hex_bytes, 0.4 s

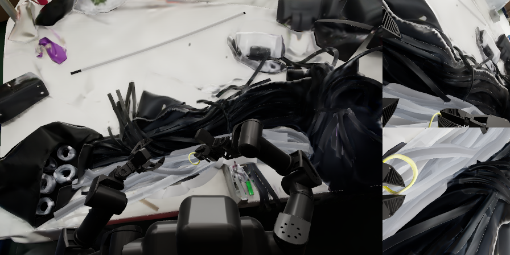R 44 1065 355, -52 84 15, 37 6 93, 11. L -132 1005 357, 53 55 65, 60 30 -74, 83. Camera 1207, 1 91 42, 100 -1 0

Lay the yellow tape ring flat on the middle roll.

84F89C80270677D962FFF91092A9C273D77A8F920A
